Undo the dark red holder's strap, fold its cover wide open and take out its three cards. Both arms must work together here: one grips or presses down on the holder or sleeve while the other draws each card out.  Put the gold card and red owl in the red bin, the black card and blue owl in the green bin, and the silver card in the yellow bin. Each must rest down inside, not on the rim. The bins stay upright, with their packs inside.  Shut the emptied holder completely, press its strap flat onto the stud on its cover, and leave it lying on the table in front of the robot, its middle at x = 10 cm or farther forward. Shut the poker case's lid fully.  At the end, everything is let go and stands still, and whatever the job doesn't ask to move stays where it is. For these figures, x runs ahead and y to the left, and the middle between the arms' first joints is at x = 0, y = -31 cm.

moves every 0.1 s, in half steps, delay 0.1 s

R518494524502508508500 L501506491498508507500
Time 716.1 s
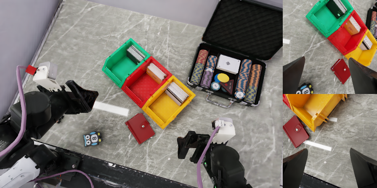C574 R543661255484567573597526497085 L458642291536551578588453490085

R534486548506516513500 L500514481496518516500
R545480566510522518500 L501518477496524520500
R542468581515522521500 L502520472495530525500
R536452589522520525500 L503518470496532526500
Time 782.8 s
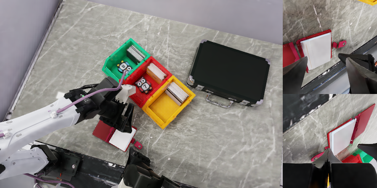C574 R490688245447579532432438540000 L487679267553584488574447458075

L494506495
L496504495
L497500497
hold
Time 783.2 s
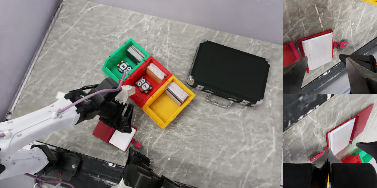C574 R489687245447578533433437539000 L486680267553584488574448458075

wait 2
R496502501 L505506496
R492504500 L510512493
R488506502500498500500 L514516491
R484504503 L515520493
R481498506501496504500 L514518498
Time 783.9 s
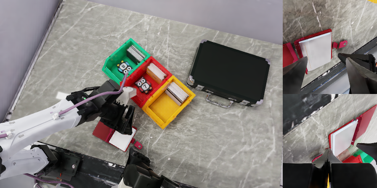C574 R490689245448579532432439540000 L487681265553584487574447457075

R481492506 L512518498
R481488506 L515516500500496500500
R483488505 L514518498
R483488505 L511514501
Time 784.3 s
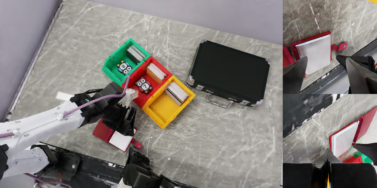C574 R489690245448579532432439540000 L488683264553584487574447458075

R485488505 L507510502
R485490505 L506506505
R485490505 L504504505
R485490505 L503506503
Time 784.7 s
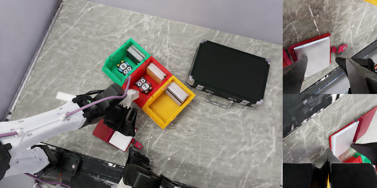C574 R489690245448579532432439540000 L489684264553584487574447459075

R487490504 L501506504
R489490504 L501504502
R494494500
hold
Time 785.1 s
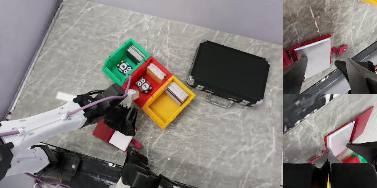C574 R488688246446578533432437538000 L489684264552584488575447459075

hold
hold
L500504500
L500506500
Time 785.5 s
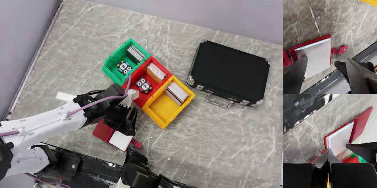C574 R487688245446578532432437538000 L489684264553584488575448459075

L500510500
L500514500
L499510498
L498508499
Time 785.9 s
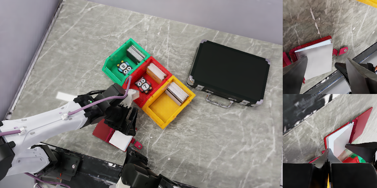C574 R487688245446578532432437538000 L490685265553584488574447459075

L498508499
L498508499
L497508497
L497506497
L498506499
L498506499
R497502503 L497506497
R491506505 L497506497
R484506509 L497506497
R478508511 L497506497
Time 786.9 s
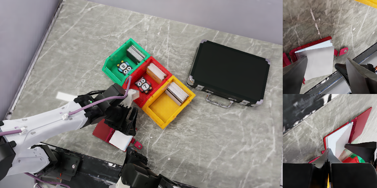C574 R487688246446578532432437538000 L490685265553584488574447459075

R475508514 L497506497
R473508515 L497506497
R472498517 L498506499
R465484521 L497506497
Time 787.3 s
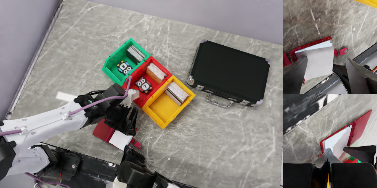C574 R485690247448579531431439539000 L490685265553584488574447459075

R459466523504500505500 L497506497
R452454527505500509500 L497506497
R444448534509500516500 L497506497
R435442539511500522500 L497506497
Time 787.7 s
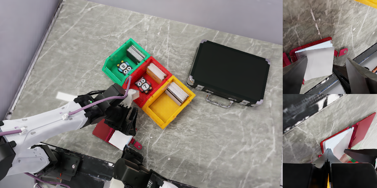C574 R484689247452583529428444541000 L490685265553584488574447459075

R438448536513500523500 L497506497
R449458530510500520500 L497506497
R470478518508500512500 L498504494
R488496510504500505500 L499502496
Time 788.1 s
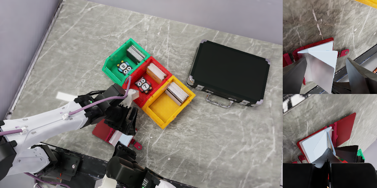C574 R477682251445577532433437538000 L490686265553584489575448459075

R494502506 L501498496
R496504507 L501498496
R497504505 L501498496
R499504502 L501498496
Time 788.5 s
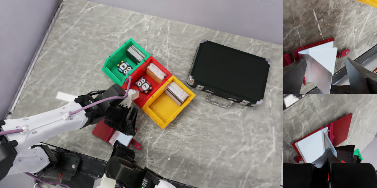C574 R476682251444576533434435537000 L489686265552584489575448459075

hold
hold
hold
hold
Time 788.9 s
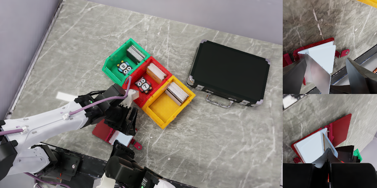C574 R475682251444576533434435537000 L489686265552584489575448459075

hold
L490472503499504498500
L481444508
L460426521504504499491
L452410540511502495491
L436426557520498492472
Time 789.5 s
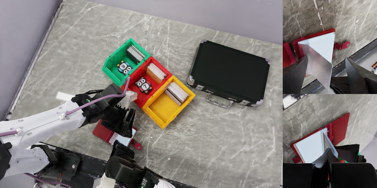C574 R475682251444576533434435537000 L486683264551585485575448459070

L423454555523496493478
L428476543522496495485
R494500506501504502500 L419492537520496496477
R487496512501506504500 L417496536522494495478
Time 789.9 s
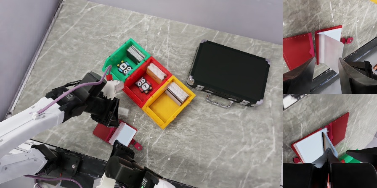C574 R475682251444576533434435537000 L476676271555583494574448458043

R484494515504506505500 L424496538522494495485
R474486525505508509500 L449492526518498497500
R465478530508510512500 L478490515514504498500
R461480535509508514500 L492492507508504500500
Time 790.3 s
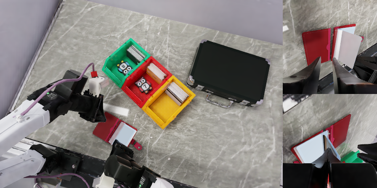C574 R474684252444576533434435537000 L467677275556583501575449458024

R461484537509508514500 L494492506506502500500
R466486538509508514500 L494492506
R466486540509508514500 L492492507
R475482535508508512500 L494492506
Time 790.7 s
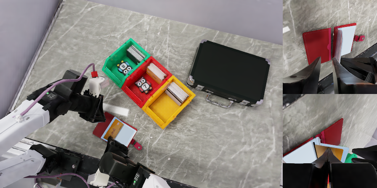C574 R469684255441573534436432536000 L466677275556583501574450456024

R484480528507508510500 L496492507
R510472518512506517514 L499512504
R533468513516506524510 L504532501
R556466506518506530519 L508546500
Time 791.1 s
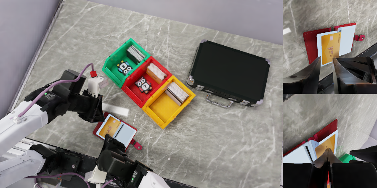C574 R467684257438570537440428535006 L466676275557582502574450455024

R565460501520506531509 L511550503
R536444508520504531507 L513538509
R510456514521502533500 L514532510
R498474515520500530500 L514528510
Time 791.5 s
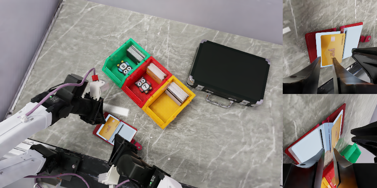C574 R477684257434562542447421532019 L466682274557582501574450455024

R502492512516500526500 L511530509
R504502507509500516500 L509532508
R504494505508500512500 L509530508
R502482506505500511500 L508524506
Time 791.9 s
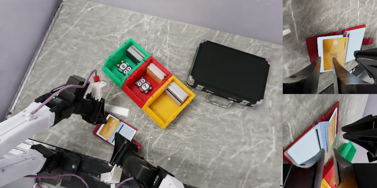C574 R476684258429553545454415527019 L466685275557582502573450454024

R503486503504500507500 L508522506
R507496502 L507522504
R509498501 L506526505
R508498500 L505528503
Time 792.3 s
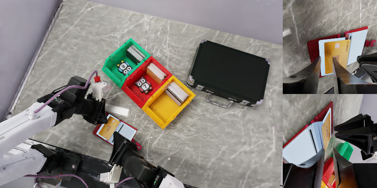C574 R476682259427550546457413526019 L467687275558582503573450454024

R506498500 L505524503
R502496499 L506516505
R500494500 L506512505
R500494500 L506510505
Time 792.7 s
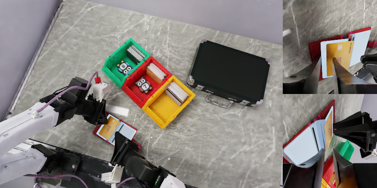C574 R477683258427550546457413526019 L467689275558582502573450454024

R500496500 L505512503
R500496500 L503512503
R498494501 L502510501
R498494501 L502510501
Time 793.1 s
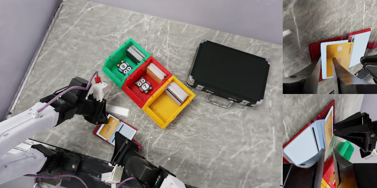C574 R477683258427550546457413526019 L467689275557582503574450455024

R498496501 L502510501
L502510501
L502510501
L502510501
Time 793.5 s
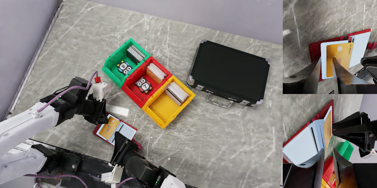C574 R477682258427550546457413526019 L467689275557582503574450456024

R495508506 L502510501
R492518509 L502510501
R489524512 L502510501
R488532514 L502510501
R485528513 L502510501
R479516515 L502510501
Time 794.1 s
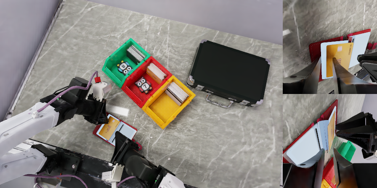C574 R477686259427551546457414526019 L467689275557582503574450456024

R474508516 L502510501
R472504517 L502510501
R474508516 L502510501
R474510516 L502510501
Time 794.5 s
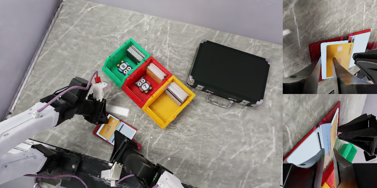C574 R476687260427550547457414526019 L467689275557582503574450456024

R476510516 L502510501
R479508513 L502510501
R485504511 L502510501
R486504509 L502510501
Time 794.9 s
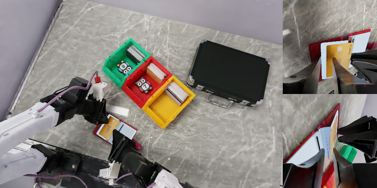C574 R474688261427550547457413526019 L467689275557582503574450456024

R486504509 L502510501
R486504509 L502510501
R490504507 L502510501
R495502504 L502510501
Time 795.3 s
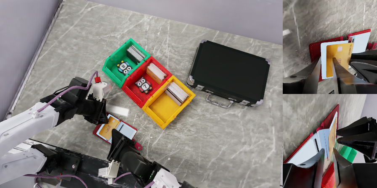C574 R473688262427550547457413526019 L467689275557582503574450456024

L502510501
L502510501
L502510501
L502510501
L502510501
R500502500500500500480 L502510501
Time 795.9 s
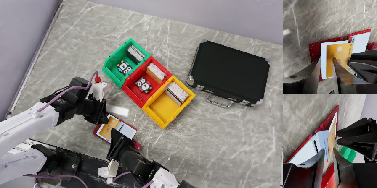C574 R472688262427550547458413525019 L467689275557582503574450456024

R500502500500500500480 L502510501
R500502500500500500489 L502510501
L502510501
L502510501
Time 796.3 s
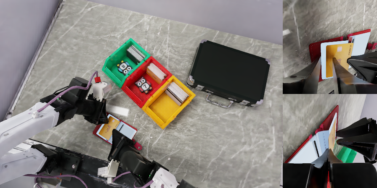C574 R472688262427549547458413525001 L467689275557582503574450456024

L502510499
L500510500
L500510500
R509498495 L502510501
R517494488 L502510499
R526492484 L502510499
R533488479 L500510500
R546484471 L500510500
R553482467 L500510500
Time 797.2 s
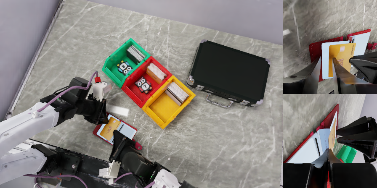C574 R474688261426549547458413525001 L467689275557582503574450456024

R556480464 L500510500
R553480467 L501510502
R546482471 L500510500
R535490479 L500510500
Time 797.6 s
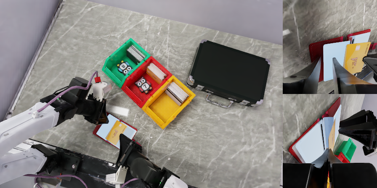C574 R480685257426549547458413525001 L467689275557582503574450456024

R535480479 L500510500
R539470476 L500510500
R537474478 L500510500
R530490482 L500510500
